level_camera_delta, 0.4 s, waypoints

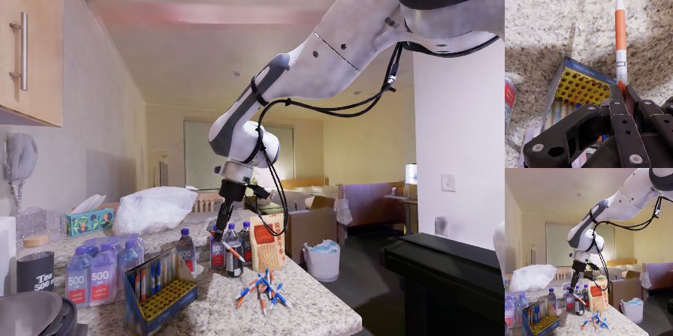R -103 193 556, -30 95 -7, 3 -6 -100, 9. Camera 417, 0 -1 100, 100 2 0

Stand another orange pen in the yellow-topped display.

R459501480501488559491
